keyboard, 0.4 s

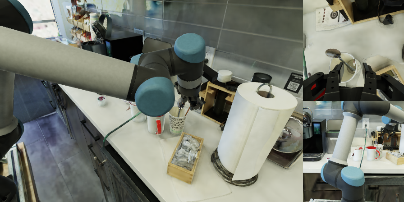R 150 363 540, 19 88 44, 58 26 -77, 36. Camera 555, 0 55 84, 100 -1 0

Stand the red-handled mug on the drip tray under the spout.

> a13 f12 s7 i1 q8 l1
